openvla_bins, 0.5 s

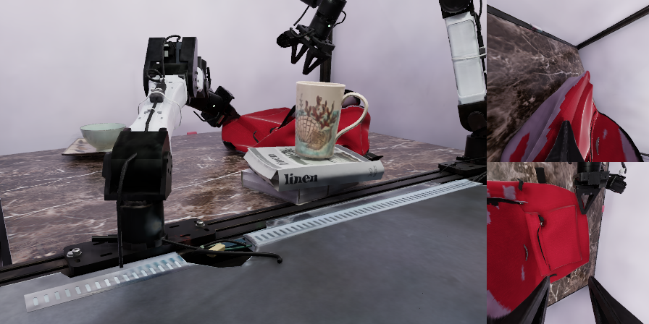R 156 -264 1172, -39 76 52, -47 -65 60, 55. L -21 -138 1261, 62 19 76, 56 -79 -26, 0. Camera 269, -1 -97 -25

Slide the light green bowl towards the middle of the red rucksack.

157 137 98 108 132 111 152 128 128 128 128 128 128 0
